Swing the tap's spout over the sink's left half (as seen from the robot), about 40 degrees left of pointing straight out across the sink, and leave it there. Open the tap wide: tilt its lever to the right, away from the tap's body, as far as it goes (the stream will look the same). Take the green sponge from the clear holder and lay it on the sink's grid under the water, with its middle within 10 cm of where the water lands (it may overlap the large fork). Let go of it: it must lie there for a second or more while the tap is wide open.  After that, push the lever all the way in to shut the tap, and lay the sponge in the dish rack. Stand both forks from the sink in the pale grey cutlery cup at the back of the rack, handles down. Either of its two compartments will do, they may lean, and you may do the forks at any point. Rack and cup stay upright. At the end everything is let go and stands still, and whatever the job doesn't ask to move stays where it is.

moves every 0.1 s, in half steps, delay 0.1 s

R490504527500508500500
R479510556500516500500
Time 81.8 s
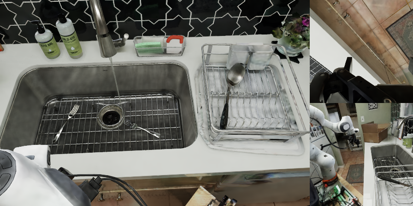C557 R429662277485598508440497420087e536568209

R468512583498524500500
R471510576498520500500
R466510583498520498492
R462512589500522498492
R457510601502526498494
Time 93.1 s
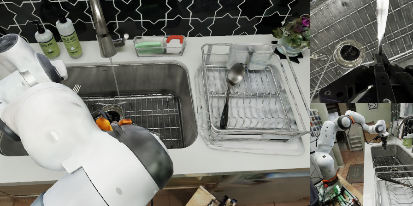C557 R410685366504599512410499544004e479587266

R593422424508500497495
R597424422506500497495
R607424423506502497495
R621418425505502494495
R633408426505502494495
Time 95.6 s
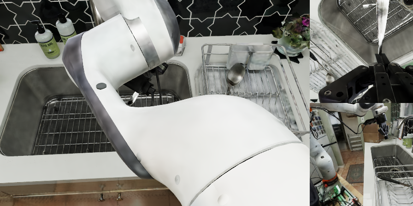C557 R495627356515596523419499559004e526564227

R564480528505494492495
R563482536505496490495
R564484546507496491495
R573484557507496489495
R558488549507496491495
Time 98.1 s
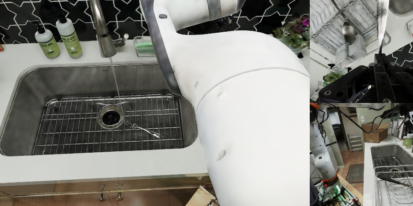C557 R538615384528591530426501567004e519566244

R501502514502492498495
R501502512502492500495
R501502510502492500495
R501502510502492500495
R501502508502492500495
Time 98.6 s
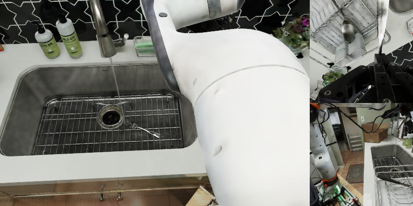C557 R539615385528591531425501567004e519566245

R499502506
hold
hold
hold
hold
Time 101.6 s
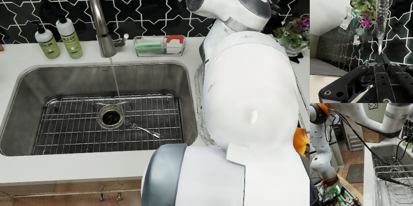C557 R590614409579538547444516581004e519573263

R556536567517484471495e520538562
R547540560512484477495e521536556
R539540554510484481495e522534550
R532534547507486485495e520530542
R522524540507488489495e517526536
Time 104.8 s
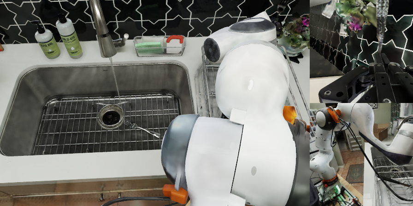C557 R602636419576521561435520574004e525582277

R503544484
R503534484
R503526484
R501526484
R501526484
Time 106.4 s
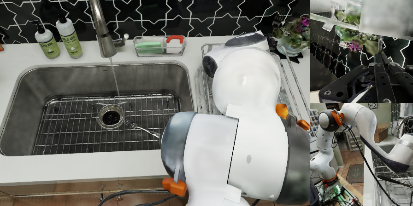C557 R603649417576522561435519574004e525585279

R495502493
R496498496
R500496496
R502496496
R502496496
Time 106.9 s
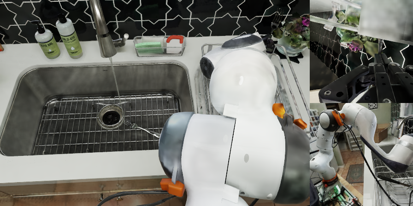C557 R602650416577521560436520574004e524585279

R500498496
hold
hold
hold
hold
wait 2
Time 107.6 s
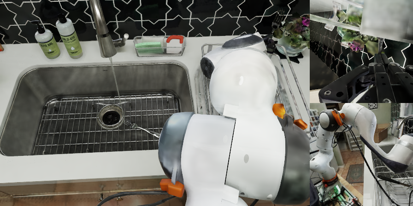C557 R602650416577521560437520575004e524584279

hold
hold
hold
R500500502498500500535
R500500502498500500535
R500500502498500500534
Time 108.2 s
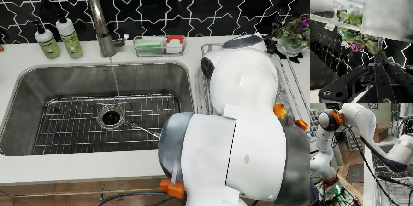C557 R602650415577521560437520575010e524584279

R500500502498500500525
R500502502498500500516
R500502502498500500507
hold
hold
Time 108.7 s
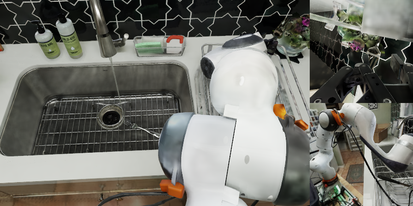C557 R602650415577521560437520575040e524584279

hold
hold
hold
hold
hold
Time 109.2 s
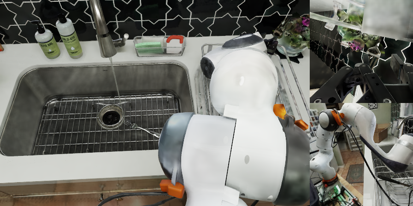C557 R602650415577521560437521574040e524584279

R483476488
R464450475
R453422464500500500510
R448404451500500500510
R455396444500502500522
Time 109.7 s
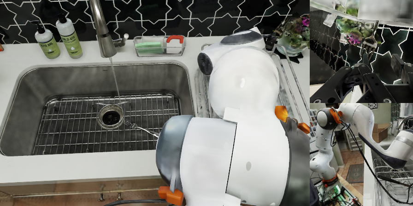C557 R598643415576521561436521574046e523581275

R461394440500504500514
R477428448500504500513
R488464459
R499494470
R504508478498506498500
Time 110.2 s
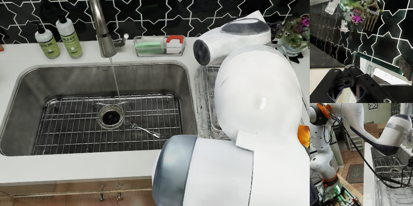C557 R591627409575522562434519573064e522574264

R503508484498506498500
R503504486500506498500
R501500490
R501498492
R500496496
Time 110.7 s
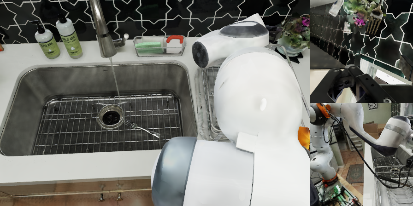C557 R592628408577522560436521574064e521573263

R500496496
hold
hold
hold
hold
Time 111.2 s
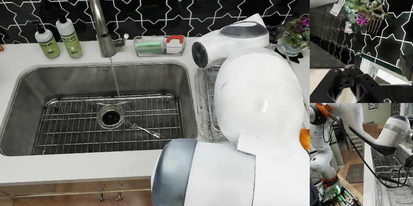C557 R592628407577522560436520574064e521573263

R496500504e500500502
R488498505498500502500e498500500
R473496506496498504500e496498496
R455492506493498505500e495494489
R435486506489496507500e494490481
R417482505485492511500e490488475
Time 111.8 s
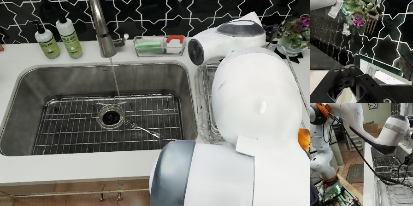C557 R587628408576525560435520574064e521573262

R401480501483490512500e491486469
R388478498481486514500e489484463
R374478495478482516500e490482459
R362476492476478518500e490482457
R350472488474474520500e490482453
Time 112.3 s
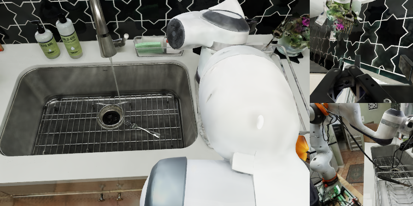C557 R566624409569539562428520567064e519570256

R341468484474470520500e492482451
R333464479476464520500e493484449
R328462472476460520500e495484447
R324460466478456520500e495486445
R325456460480454518500e497486445
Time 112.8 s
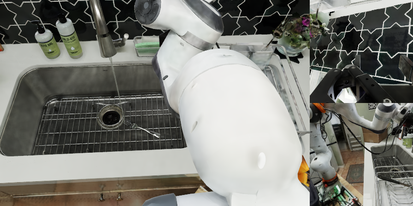C557 R533618406548558566414518547064e517567248

R327454454482452516500e497488445
R332452451484450517500e499490448
R338450447487450515500e501492450
R348448446491450513500e502492452
R362450445495452512500e502494456
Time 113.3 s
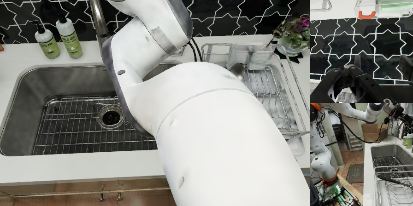C557 R498610397518570569402510515064e516565238

R376452447497456512500e504496458
R392454450499460510500e503496464
R409458458501466510500e505498470
R429462465501472508500e504498476
R450470475501478506500e503500484
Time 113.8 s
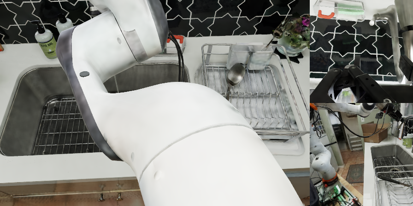C557 R473602386493573568401502487064e516564230

R471478489502486504500e501500492
R490486499502492502500e500500498
R501490508
R509492511
R511492513
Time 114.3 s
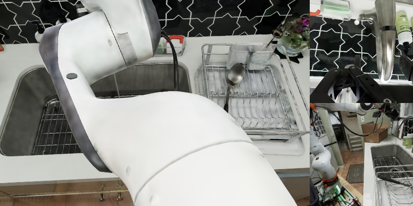C557 R466600382486573567402500479064e516564228

R511490513
R511490513
R511490513
R511490513
R507490513
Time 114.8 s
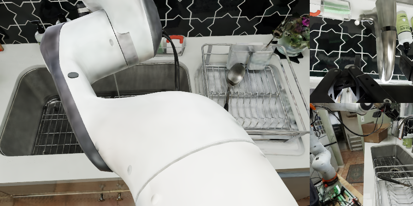C557 R467600382486573567402500479064e517564228

R501492510
R499494510
R497496508
R497498508
R497500506
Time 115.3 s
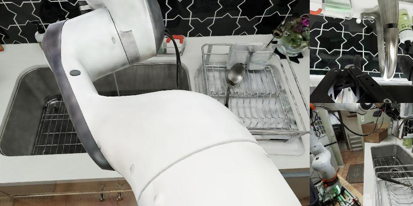C557 R468599382486572567402500479064e517564228

R497502506
R497504506
R497504506
R498502504
hold
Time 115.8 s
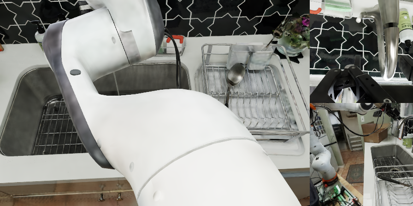C557 R468599383486572568402500479064e516564228

hold
hold
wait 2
R472512503
R447524511
R436530514
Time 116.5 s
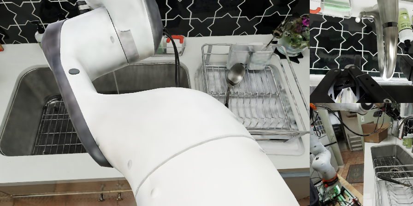C557 R466599383485572567402500478064e516564229

R445542531
R462550547502506500500
R478554560502506500500
R488558565502506498500
R483548557502506498500
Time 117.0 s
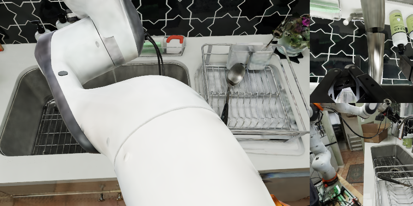C557 R457608388484573567403499477064e513565236

R472538546502508498500
R454520524504510500500
R441506507504510500500
R430496494506514501500
R425494487506518501500
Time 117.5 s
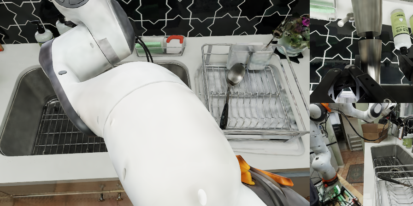C557 R450615394486572568402500480064e509567245

R417494488504520500500
R409496490502522500500
R406496497502522500500
R405496505504524500500
R406496514504524500500
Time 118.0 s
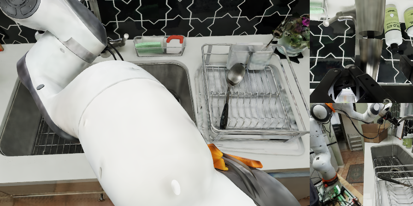C557 R436614392492571570401500489064e505568248

R406496520506524501500
R407496528506524499500
R413496534506524499500
R433496530506518499500
R441496531506516499500
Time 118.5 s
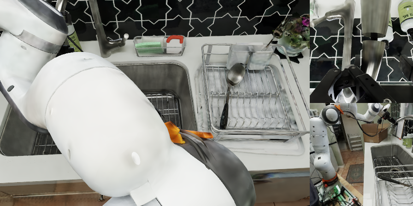C557 R421615395500570571400500500064e497573257

R451494530506516499500
R455492528506516499500
R462490523506514499500
R466490521506512499500
R472490518506512499500
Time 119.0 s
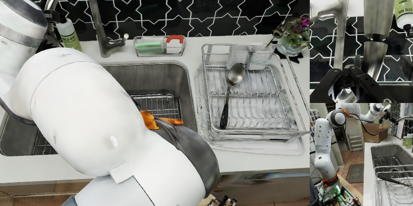C557 R413615399504570571400499506064e491579264

R474490516508512497500
R475490514508510497500
R475488514508510497500
R475488512506510497500
R481488510506510497500
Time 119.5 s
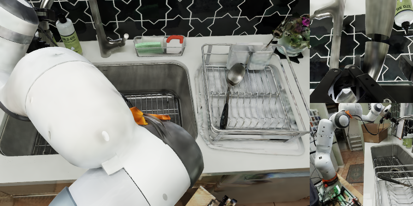C557 R410615402506570572400499509064e487583267

R485488507508508497500
R490488503508508497500
R494488501508508497500
R494488499506508497500
R496488498506506497500
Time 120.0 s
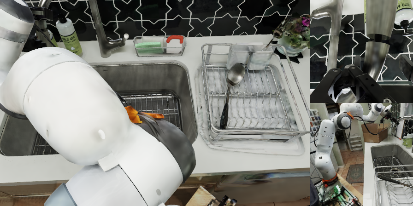C557 R408615403507569572401499510064e485585269

R494490497506506497500
R494492495
R496494496
R496496498
hold
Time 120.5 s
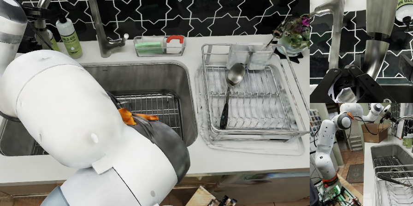C557 R407614403510567574401501513064e484586269

hold
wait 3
R509474469
R518446435498498502500
R543440422498492502500
R568446412496488504500
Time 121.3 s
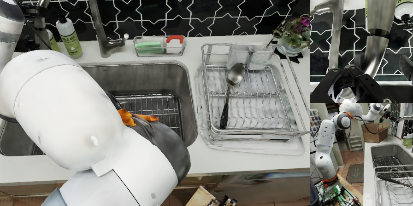C557 R407610401510566574401500513064e485584267

R588468412494484503500
R605496423492480503500
R617514432490476503500
R618526436490476503500
R619540451491474505500
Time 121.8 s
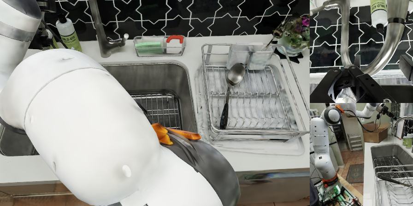C557 R419601393502567575400497505064e496573255

R616550462491474505500
R611556472493474505500
R602564487493474505500
R591568498495476506500
R582570507495476506500
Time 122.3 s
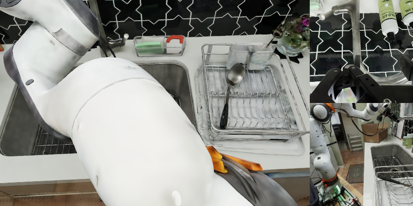C557 R438609393488569571401493490064e506568247

R577570513497478506500
R575566519497478506500
R574564523497478506500
R574564531499478506500
R573566537499480506500
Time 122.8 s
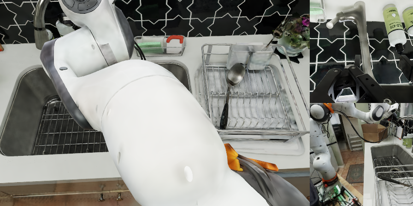C557 R450620399476571566403489477064e508568249

R573566539501480506500
R573566541501480506500
R575564541501480506500
R572560543501482506500
R570556549501482506500
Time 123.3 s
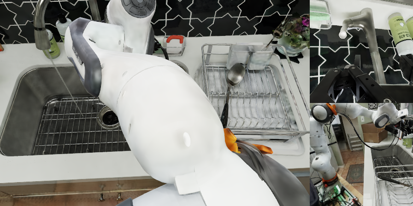C557 R461631406466571562407485466064e508570254

R566554550499482506500
R560550548499482506500
R547538538500486504500
R525534534502490504500
R507530531502492504500
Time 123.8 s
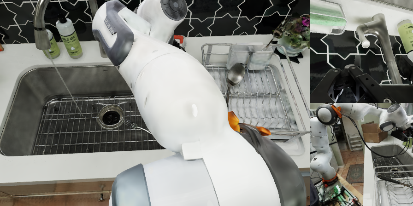C557 R471641413459571558411483458064e510574263

R497528528502494504500
R498526524500496504500
R504522522
R508518519
R509516517502498504500
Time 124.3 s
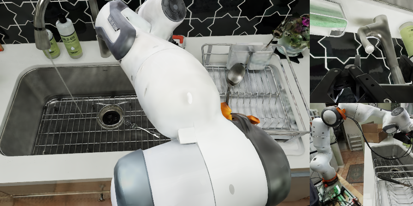C557 R470646418458571556412483456064e509577268

R509514515
R511514515
R511512513502498504500
R513508511
R513504507
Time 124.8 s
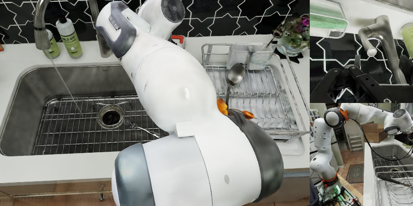C557 R469649420457571556413482455064e509579271

R514502503
R514500501
R514500499
R514500499
R510502499
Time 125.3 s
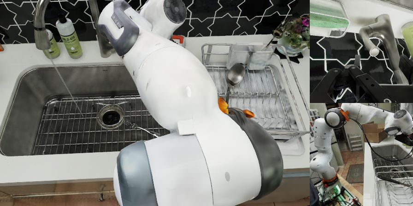C557 R470649421456570556413482454064e510579272

R502502496
R498502496
R496502496
R498502496
R500502496
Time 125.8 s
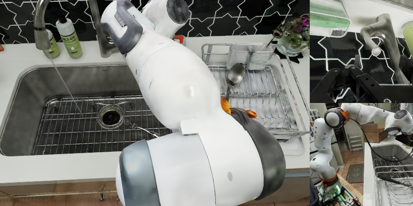C557 R470649421455569556413481454064e510579272

R502502496
R502502496
R502502496
R502502496
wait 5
R493520515
R483542533
R484556547
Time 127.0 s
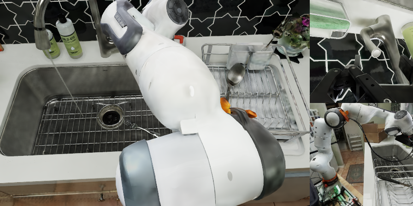C557 R470650421455570556413481454064e510580273

R484562561
R500544566
R514526566
R525512560506502501500
R531502555506502501500
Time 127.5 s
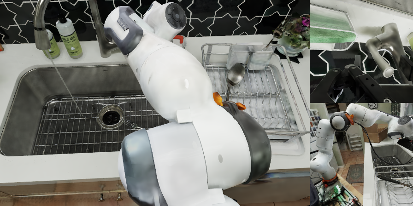C557 R471660425455571554413480454064e510584279

R528500549
R517500538
R511502533
R507504531
R507504531
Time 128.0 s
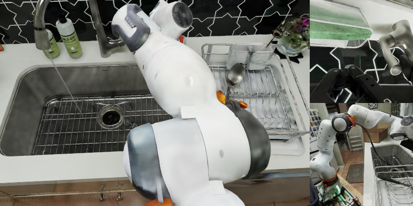C557 R476660430456571556413481455064e511587282

R509506533
R509504531
R507504529
R508504527
R504502524
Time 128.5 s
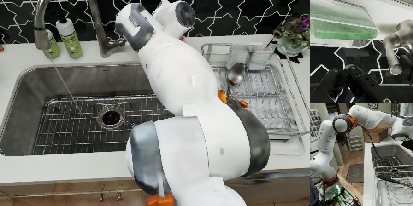C557 R478661431456570556413481455064e512588283

R500500522
R498500522
R498500520
R498500520
R498500520
R498500518
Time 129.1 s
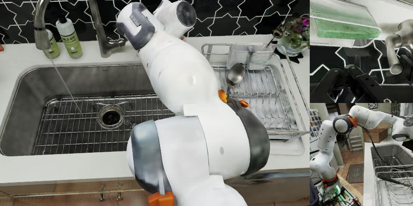C557 R478661432456570556413481455064e512589284

R501502516
R503502510
R503504506
R506504505
R506504503
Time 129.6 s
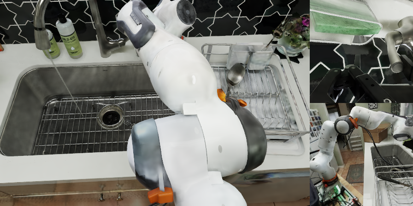C557 R477661434455570556413481454064e512590285

R508504501
R508504501
R508504501
R508504501
R508504501
R508504501
R508504501
R495498491
R482492480
R500460452
R519430423
R522444396495492491500
R518464371491486485500
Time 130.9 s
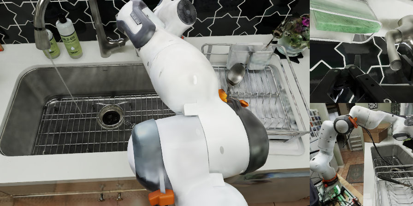C557 R479659433455569557413481454064e512588283

R508492362488482483500
R493526361482478478495
R482548366480474476494
R478560371480474474495
R479544396484480478500
